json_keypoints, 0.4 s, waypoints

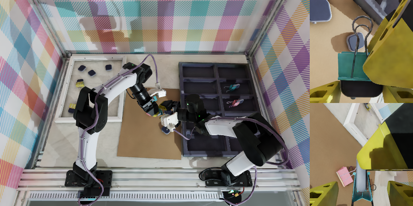R 275 -15 121, 31 87 -38, 57 15 81, 53. L 275 22 123, -38 -46 -80, -72 -39 57, 45. Camera -167 10 960, 51 0 -86, 0 -100 -1
{"right": {"points": [237.5, -119.3, 167.3, 254.3, -20.5, 91.9, 295.7, -9.5, 150.4]}, "left": {"points": [320.5, 77.4, 219.0, 251.3, 9.3, 141.5, 298.1, 34.4, 104.6]}}

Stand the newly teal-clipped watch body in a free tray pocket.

{"right": {"points": [237.4, -119.7, 166.5, 265.3, -17.7, 107.5, 284.0, -12.8, 133.7]}, "left": {"points": [320.7, 77.2, 219.2, 255.7, 11.5, 138.2, 293.7, 32.1, 108.1]}}
